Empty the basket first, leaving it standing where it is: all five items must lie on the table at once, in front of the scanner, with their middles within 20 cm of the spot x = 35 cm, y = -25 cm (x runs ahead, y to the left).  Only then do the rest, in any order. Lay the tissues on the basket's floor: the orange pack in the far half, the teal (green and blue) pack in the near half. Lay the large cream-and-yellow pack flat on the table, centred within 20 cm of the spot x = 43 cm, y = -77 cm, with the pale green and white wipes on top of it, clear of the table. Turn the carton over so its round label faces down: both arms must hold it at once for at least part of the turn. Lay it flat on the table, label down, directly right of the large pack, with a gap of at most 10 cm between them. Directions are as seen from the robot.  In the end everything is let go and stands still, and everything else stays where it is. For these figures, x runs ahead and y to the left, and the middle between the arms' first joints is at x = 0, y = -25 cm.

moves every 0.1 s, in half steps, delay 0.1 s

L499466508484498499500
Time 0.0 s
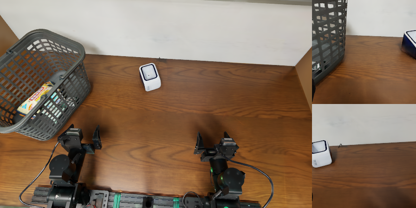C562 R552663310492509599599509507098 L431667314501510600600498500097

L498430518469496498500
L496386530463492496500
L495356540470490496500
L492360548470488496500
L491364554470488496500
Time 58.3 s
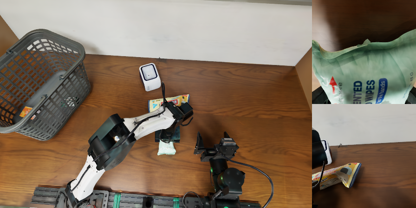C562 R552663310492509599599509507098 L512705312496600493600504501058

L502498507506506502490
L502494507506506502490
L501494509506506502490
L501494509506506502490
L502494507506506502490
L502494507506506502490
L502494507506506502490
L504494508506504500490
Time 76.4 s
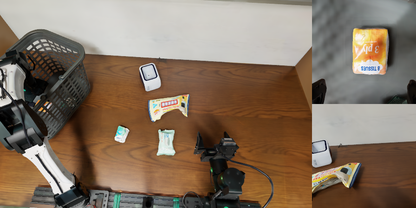C562 R552663310492509599599509507098 L367678349472596501520505598077

L498494499
hold
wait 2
L495530503
L489560507
L491580501
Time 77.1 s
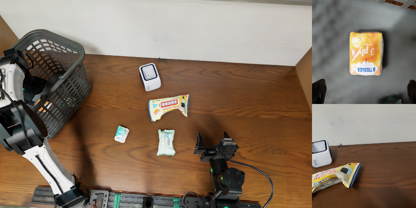C562 R552663310492509599599509507098 L366677351470595505520501598077

L496598486487498494500
L495600484485498493500
L497602482484498492500
L501598477482500490500
L502594475482500490500
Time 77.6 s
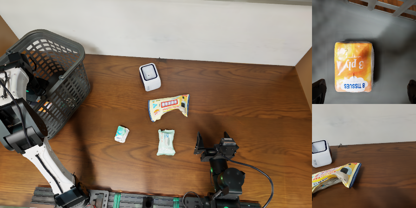C562 R552663310492509599599509507098 L364683354467594509520497598077

L500588475484500492500
L500586475484498492500
L501584471482498490500
L501584473482498490500
L499582472484498492500
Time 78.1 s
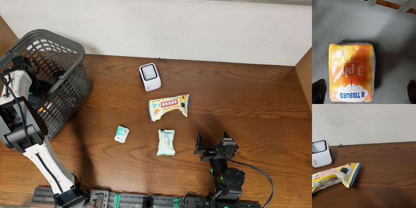C562 R552663310492509599599509507098 L364689355468594509520498598077

L499578470484498492500
L500576468484498491500
L499574470484498491500
L500572468484498491500
L502572469482500490500
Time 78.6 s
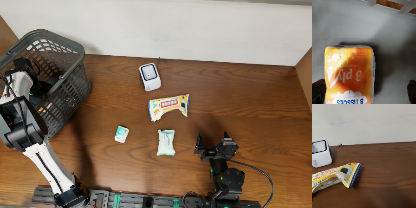C562 R552663310492509599599509507098 L363691355467594509520497598077

L504568470484500491493
L504566470484500491493
L504566470484500491486
L503564472484500491486
L502554475485500493486
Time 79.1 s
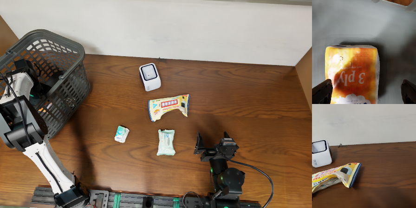C562 R552663310492509599599509507098 L363694354469595507519500598062

L503534484491500495486
L504528487493500496486
L504526493495500496486
L506526496496500494486
L508526496497500495486
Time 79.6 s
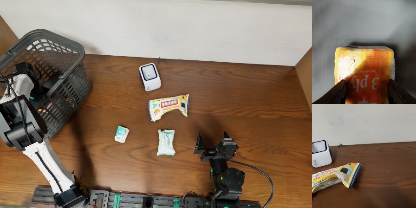C562 R552663310492509599599509507098 L362696352468595503519503598036

L508526496497500495486
L509526492496500494486
L508528488494498494486
L507528485491498495488
L506528481489498494490
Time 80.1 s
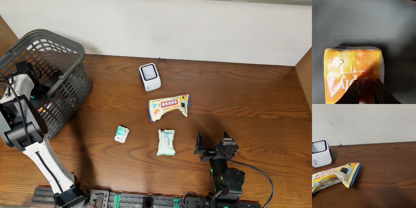C562 R552663310492509599599509507098 L362696354469595507521500598012

L504528480489498494493
L504528480489498494500
L504530480489498494500
L504528480489498494500
L504530480489498494500
L504528480489498494500
L504528480489498494500
L504528480489498494500
L504528480489498494500
L504528480489498494500
L504528480489498494500
L504528480491498495500
L504530480489498494500
L507530479489498494500
L507530479489498494500
L504530480489498494500
L505530478489498494500
L506530481489498494500
L511500478489498494540
L516470478489498494540
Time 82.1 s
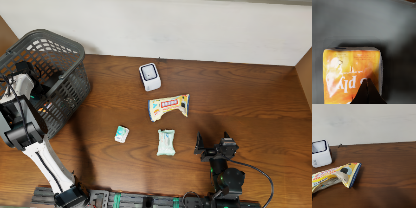C562 R552663310492509599599509507098 L362696354469595507521500598009

L523456474490500492540
L525444481496504492540
L515444499505504497540
L506444515512502502523
L500442519513502504508
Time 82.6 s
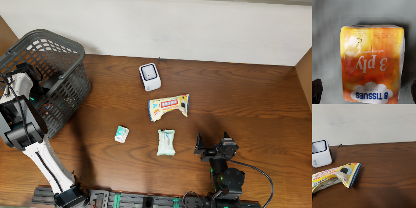C562 R552663310492509599599509507098 L367696347476597496521509597084

L498442518513502504500
L496442518513502506500
L496440520515500507500
L494446517513500506500
L493480515511500506500
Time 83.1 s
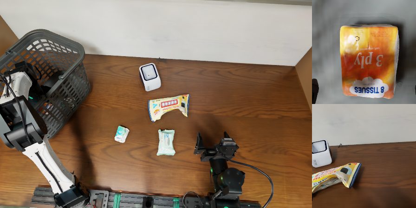C562 R552663310492509599599509507098 L367692348476597498522507597091

L493518508
L495546503
L502562488493500496500
L503566484489500494500
L504568482489500494500
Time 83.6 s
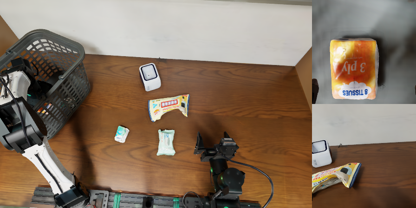C562 R552663310492509599599509507098 L365690352472596506522500598091

L502566482489500494500
L503570478485500493500
L503570478485500493500
L503574480487500494500
L503576478486498491500
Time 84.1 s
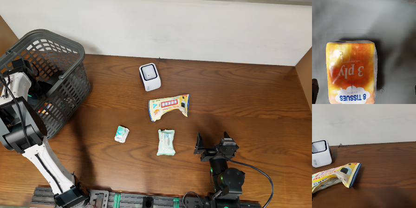C562 R552663310492509599599509507098 L364691353471595508522499597091

L504578474484498491500
L504572476484498491500
L506570477486498491500
L505566478485500493493
L505564478485500493493
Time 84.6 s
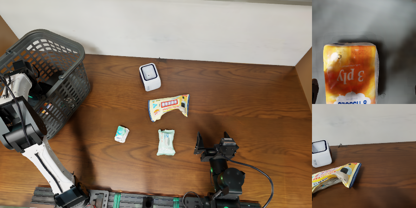C562 R552663310492509599599509507098 L364693353471596508522499597090

L506564477485500493486
L506564477485498493486
L505554478487498494486
L504536487493500496486
L501512496498500499486
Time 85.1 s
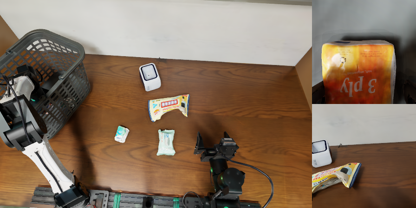C562 R552663310492509599599509507098 L364700350474597502522503597066

L501502498500500500486
L500502494498500499486
L500500494498500499486
L500500494498500499486
L500500494498500499486
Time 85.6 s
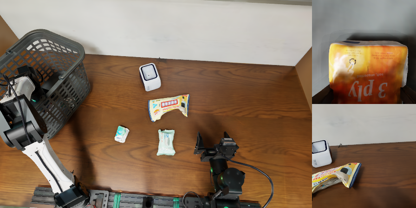C562 R552663310492509599599509507098 L364701351474597503522503597049

L500500494498500499493
L500500494498500499493
L500500494498500499493
L499500496
L499500496
L499500496
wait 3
L501460498504500506490
L502420501513504511490
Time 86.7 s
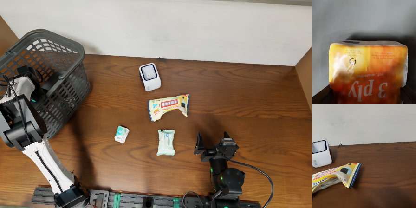C562 R552663310492509599599509507098 L364701350475597503523503597049

L508376507515518511490
L509334524520532515490
L502354539525528515490
L506344557530534516490
L522338556527540513490
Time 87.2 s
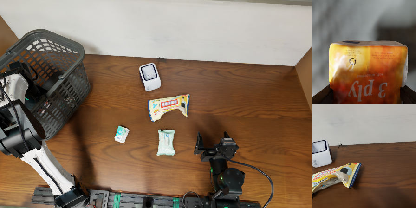C562 R552663310492509599599509507098 L367687345474597503533505594049

L520362553526534511490
L529344560534538513490
L544334557532544513490
L539358553530538512490
L547346556535542514490
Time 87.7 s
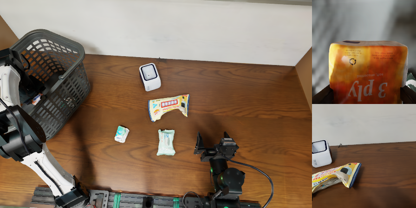C562 R552663310492509599599509507098 L370669347474596512551503586049

L558340549534546511490
L550364546530538510490
L562352548536540512490
L575348540534544511490
L564370536533536509490
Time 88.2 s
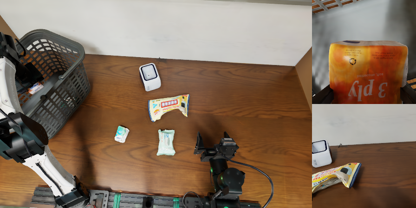C562 R552663310492509599599509507098 L376654351475594522566500575049

L576364538537542510490
L589366532535546509490
L576384532533538509490
L582396532531536508490
L587410523527534507490
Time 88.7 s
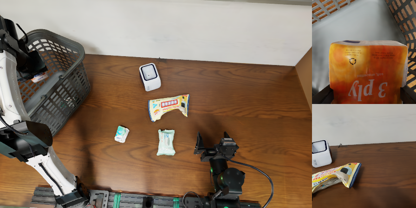C562 R552663310492509599599509507098 L389638354479591536583497556049

L599408525527538507490
L608416523526540504490
L611422522524538504490
L612432518522536503490
L587436516522528503490
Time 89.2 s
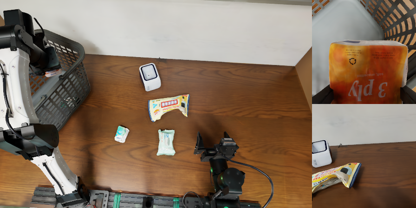C562 R552663310492509599599509507098 L405634357486590541593498537049

L584444513519524500490
L589450511516524501490
L602458515516528501490
L584460515517522499490
L577474511513520500490
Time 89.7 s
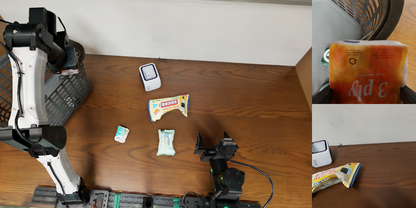C562 R552663310492509599599509507098 L421633359492591542598499522049

L579490509508520501490
L590502509504522499490
L573490509509516499490
L565500509507514498490
L565516509504512499490
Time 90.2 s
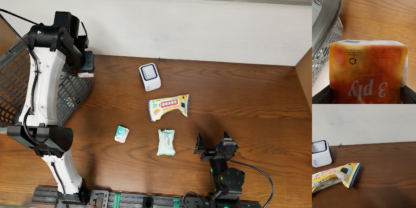C562 R552663310492509599599509507098 L434638359496593538600500510049

L572528505502512501490
L562506504507510498490
L552508501507508498490
L550516502509506497490
L555530499505506497490
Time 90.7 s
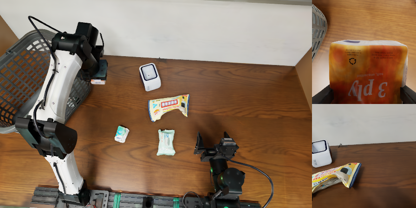C562 R552663310492509599599509507098 L442651359497595530600502502049

L549506499509504497490
L546504501512502496490
L544514500512502496490
L548528495509502497490
L543510497510502495490
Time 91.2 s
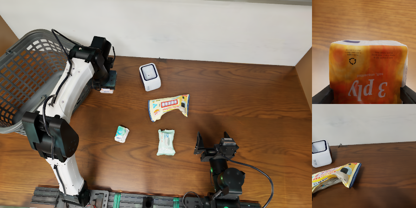C562 R552663310492509599599509507098 L448664356497597524600503499049

L540510499512500496490
L541516503515500494490
L547532497512500496490
L540512499510500495490
L537512502512500496490
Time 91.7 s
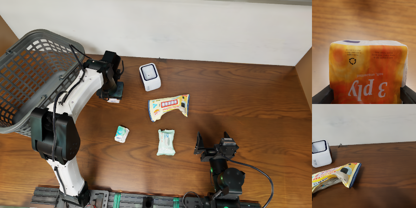C562 R552663310492509599599509507098 L453678353497598520600504497049

L537520508515500494490
L542540501512500496490
L539520504512500496490
L534524507512498496490
L532530513512498496490
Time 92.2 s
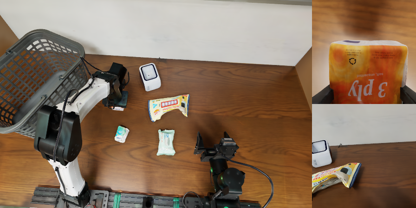C562 R552663310492509599599509507098 L456690350497598520600504496049

L529540508509498497490
L530538510508498496490
L528524511508498496490
L525520513508500496490
L526516517508500496490
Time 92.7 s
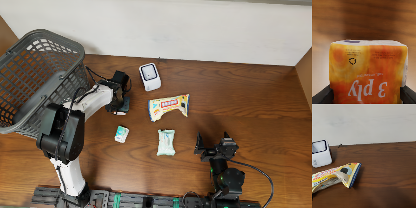C562 R552663310492509599599509507098 L457699348497598521600504498049

L526516517508500496490
L526516517508500496490
L526512517508500496490
L526508517508500496490
L526508517508500496490
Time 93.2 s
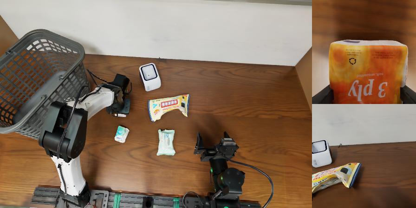C562 R552663310492509599599509507098 L457704348497598521600504498049

L526510517509500497490
L527504520509500497490
L526498517508500496490
L525494519508500496490
L527492520510500495490
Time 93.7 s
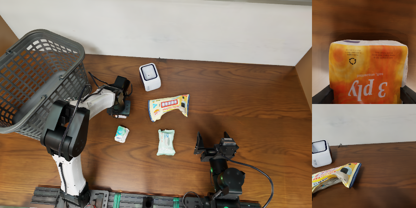C562 R552663310492509599599509507098 L457706348496598521600504498049

L527492521510500495490
L525490519508500496490
L520490515506500496490
L516490516505500497490
L511488518507500498490
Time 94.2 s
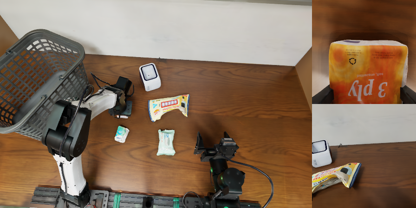C562 R552663310492509599599509507098 L459707348497597522600504498049

L509488518507502498490
L504490512
L502494507
L501496504
L501496504
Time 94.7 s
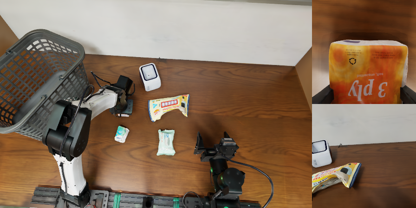C562 R552663310492509599599509507098 L460706350498597524600503498049

hold
hold
hold
hold
L498498499500500500540
L498500499500500500540
